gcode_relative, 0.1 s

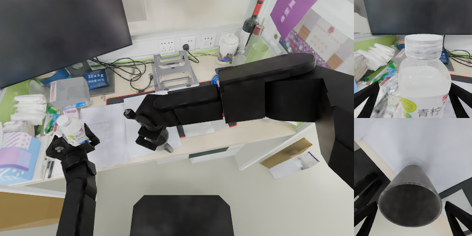R 455 97 106, 1 0 -100, 92 -38 1, 99. L 463 410 111, 88 48 2, 48 -88 -1, 99. Base. Camera 220 24 629, 50 0 -86, 0 -100 0

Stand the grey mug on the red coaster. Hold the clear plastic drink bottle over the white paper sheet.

T1 G91 G1 X0.5 Y0.5 Z-1.5 A0.0 B0.0 C0.0 S99.4
T2 G91 G1 X2.8 Y0.8 Z-1.4 A-0.1 B0.0 C0.7 S99.6
